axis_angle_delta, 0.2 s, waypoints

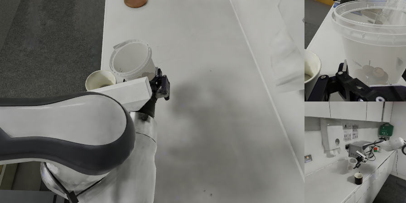R 739 259 141, 11 95 -28, 94 -2 33, 81. Camera 745 -30 546, 3 45 -89, 100 -7 0

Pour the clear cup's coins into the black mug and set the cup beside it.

position: 1.8 0.9 0.6; rotation: 0.01 -1.00 0.04 10.9; gripper: 4.0
